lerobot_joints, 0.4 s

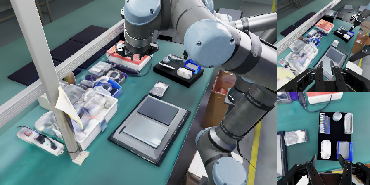R joints -69 -66 -130 -65 85 30, 377 -376 203, 18 -3 -98, -17 -99 0, 70. L joints -56 -70 -83 -118 52 92, 413 265 542, 33 -52 -78, -85 -53 0, 26. Camera 108 835 936, 35 -67 -66, -89 -45 -1
{"right_j1.pos": -69.4, "right_j2.pos": -66.1, "right_j3.pos": -130.2, "right_j4.pos": -64.8, "right_j5.pos": 84.9, "right_j6.pos": 29.7, "right_grip.pos": 80, "left_j1.pos": -56.4, "left_j2.pos": -70.0, "left_j3.pos": -82.5, "left_j4.pos": -118.5, "left_j5.pos": 51.9, "left_j6.pos": 91.6, "left_grip.pos": 29}

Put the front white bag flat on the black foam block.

{"done": true}
